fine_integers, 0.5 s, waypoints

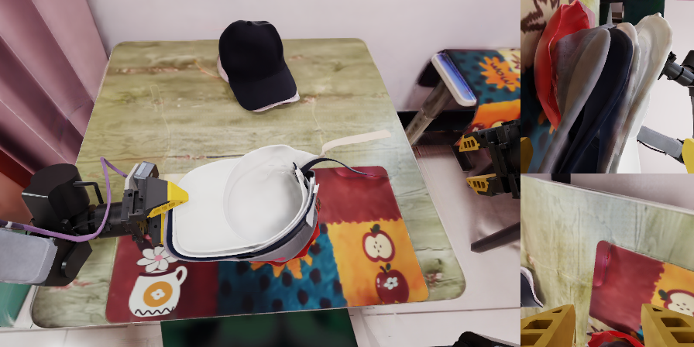R 288 -360 186, 46 8 -89, -87 -17 -46, 40. L 262 113 101, 14 -98 -11, 6 -10 99, 93. Camera 57 2 556, 52 -5 -85, -5 -100 2
28830,-36047,18621,-21186,17443,-4397,4012,26173,11315,10115,16728,1599,697,9251

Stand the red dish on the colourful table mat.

28781,-35991,18527,-21158,17452,-4373,3991,26046,12723,10315,16748,2014,1034,9288
